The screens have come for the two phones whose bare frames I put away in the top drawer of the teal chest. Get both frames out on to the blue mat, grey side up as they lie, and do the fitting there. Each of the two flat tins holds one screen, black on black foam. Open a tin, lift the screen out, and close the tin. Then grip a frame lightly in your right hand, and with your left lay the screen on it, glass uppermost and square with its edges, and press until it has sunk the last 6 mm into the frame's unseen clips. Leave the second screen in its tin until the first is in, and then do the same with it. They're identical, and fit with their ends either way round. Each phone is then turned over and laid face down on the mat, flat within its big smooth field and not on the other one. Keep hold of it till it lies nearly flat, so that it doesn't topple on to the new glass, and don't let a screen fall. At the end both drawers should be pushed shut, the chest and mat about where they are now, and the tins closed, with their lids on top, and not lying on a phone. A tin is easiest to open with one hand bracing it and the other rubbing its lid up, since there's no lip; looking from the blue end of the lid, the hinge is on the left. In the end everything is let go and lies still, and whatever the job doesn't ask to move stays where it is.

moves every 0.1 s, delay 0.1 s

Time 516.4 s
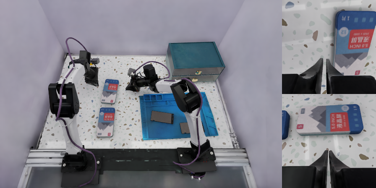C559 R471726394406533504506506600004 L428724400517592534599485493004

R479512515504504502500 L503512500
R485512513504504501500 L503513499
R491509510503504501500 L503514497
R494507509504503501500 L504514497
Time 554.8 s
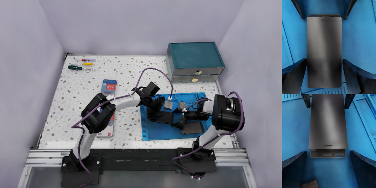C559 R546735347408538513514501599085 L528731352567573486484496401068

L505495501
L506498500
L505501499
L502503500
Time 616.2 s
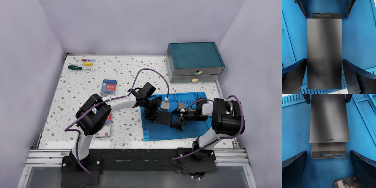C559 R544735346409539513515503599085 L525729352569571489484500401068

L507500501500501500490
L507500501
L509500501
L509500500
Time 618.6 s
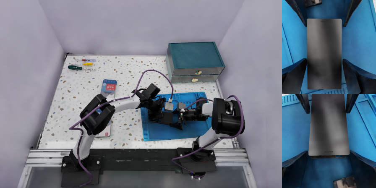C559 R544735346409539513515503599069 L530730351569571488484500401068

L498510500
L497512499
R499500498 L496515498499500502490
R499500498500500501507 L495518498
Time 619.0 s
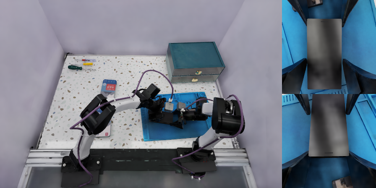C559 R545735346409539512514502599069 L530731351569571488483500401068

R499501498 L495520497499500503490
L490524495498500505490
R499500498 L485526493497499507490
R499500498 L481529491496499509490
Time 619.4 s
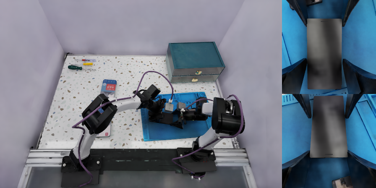C559 R545735346409539512514502599069 L531733351569572487484498401068

R499500498 L477533489495499511490
R499500498 L473538487494498513490
R499500498 L469544485493498516490
R499500498 L469547484493499516490
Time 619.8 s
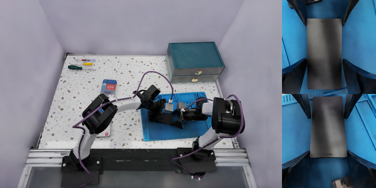C559 R545735346409539512514502599069 L530734351568572488485498401068

R499500498 L470547484494499516490
L476533487496500512490
L481526490497501509490
L484521492498501507490
L487517493499501505490
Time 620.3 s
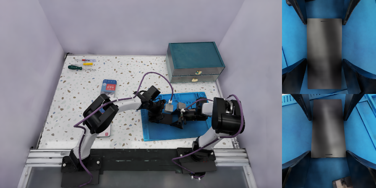C559 R545735346409539513514502599069 L530736351568572487485497401068

L489513495500501504490
L491511496500501503490
L492508497
L494506498501501502490
L495504498501501501490
L497501499502502500490
L498499500
L498500500
L498500500
L498500500
L498500500
L498499500
L498500500
L498500500
L498500500
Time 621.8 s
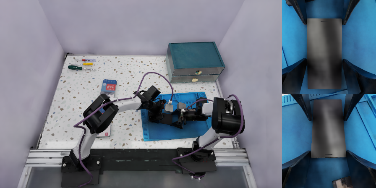C559 R545735346409539513515502599069 L530736351568572487484498401068

R500501500500500500490 L495501497500501501514
L493503494499502502513
R500502493495500499490 L487493493498503502511
R501504487491500498490 L481484494498503502500
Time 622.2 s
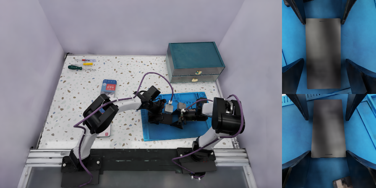C559 R545735346409538513515502599069 L530736350568572487481499402080

R502498484488498494490 L467469498497499502500
R503492483486496489490 L457454502497497501500
R506483485485492481490 L443448509497489500500
R508475489487488476490 L435450512497482500500
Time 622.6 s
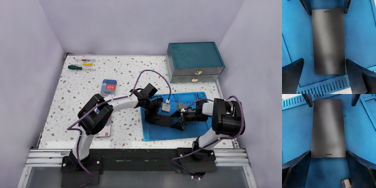C559 R544733341410543506512512599069 L521726353567574489483501401080

R510466499491484470490 L429469500492476503500
R510461503494482466490 L428485491489471506500
R510460504496481464490 L425497485486466509500
R511462503498481462490 L422501483485462510500
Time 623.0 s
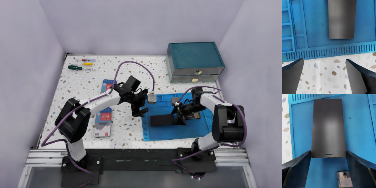C559 R544721344425565487496514599069 L500717354566575503506499400080

R512466502500482461490 L420500485486459510500
R513468504502482461490 L419498486487458509500
R513471507504483461490 L420499485487458509500
R513473510507483461490 L420500484487458509500
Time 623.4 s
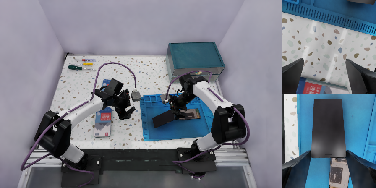C559 R543711345455585475478517596069 L476714351556580520542494409080

R511474513511483462490 L421502483487458509500
R509474517515483463490 L422503482487458509500
R508475519518483465490 L422503481487458508500
R507476521521483467490 L423503481487459508500
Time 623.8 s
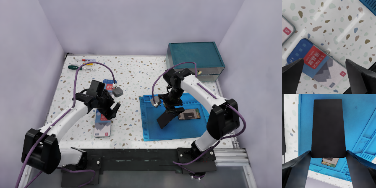C559 R542705346489597477462518591069 L452712349539585534573494432080

R505478522524483469490 L423503481487459507500
R502478524527483470490 L424504480487459507500
R499480525529482472490 L426503481488459506500
R497482526531482474490 L428500482489459506500
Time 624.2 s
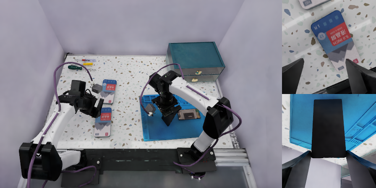C559 R540702348519598494447515584069 L427711347518590539594496466080

R494484527534481477490 L437498486491464504500
R491488528536481479490 L445494491494468503500
R491493525538480482490 L466495495496479501500
R490493524539480486490 L483498495496487500500
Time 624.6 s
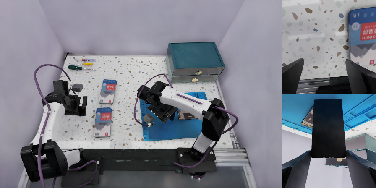C559 R539703350539589522432512572069 L409710344501593538600500497080

R493500514535481489490 L496500495497493499500
R494502506532483493490 L500500496497494499500
R489508499522489498490 L500499497498494499500
R484513494514494502490 L500499497498494499500
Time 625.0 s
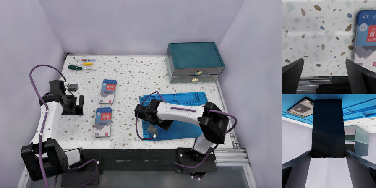C559 R540709347545576547420511558069 L408710343499593537600501500080

R473521485501498511490 L500499498498496499500
R463530475490499516490 L500499499499497499500
R453539466480499524490
R445548458471499530490
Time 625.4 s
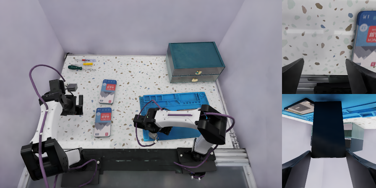C559 R538711342544575550417512555069 L408710343499594535600500504080

R443554458465500535490
R443558460461501538490
R450553471465500535490
R460540482472499531490
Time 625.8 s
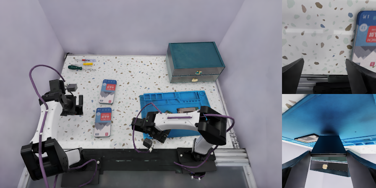C559 R531725330527594520417512555070 L408710342499594535600499504080

R467528493480499526490
R472520499487499522490
R474513502492498518490
R475510503496497515490
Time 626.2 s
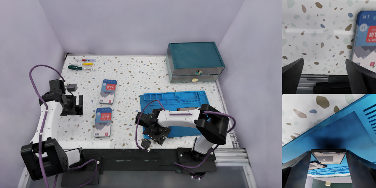C559 R529734327514599501419511557069 L408710342499594535600499504080

R478508504498497512490
R480507504499497510490
R480505504499497510490
R480503505500497509490
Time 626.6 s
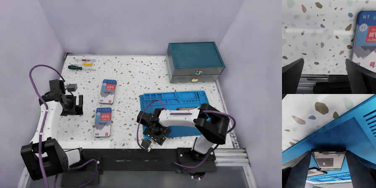C559 R529736327511599499419510557069 L408710342499594535600499504080

R480502505500497509490
R480502505500497508490
R480501505500496508490
R481501505500496508490
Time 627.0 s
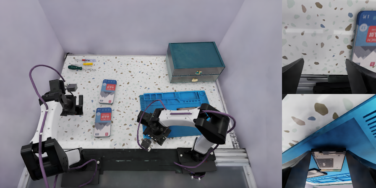C559 R529736327511599498419510557069 L408710342499594535600499504080

R481501505501497508490
R482500505501497508490
R485500505502498506490
R490499504502498504490
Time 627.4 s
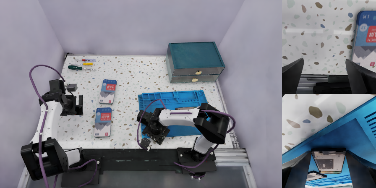C559 R525737328505600497417506556069 L408710342499594535600499504080

R496499503
R500498502
R503498501
R505498501501502497490
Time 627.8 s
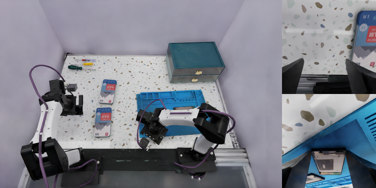C559 R523737328502600497416503554069 L408710342499594535600499504080

R504498501501502497490
R504498501501502498490
R504498501501502498490
R504498501501502498490
R504498501501502498490
R504498501
R504498501
R503499501
R503499500
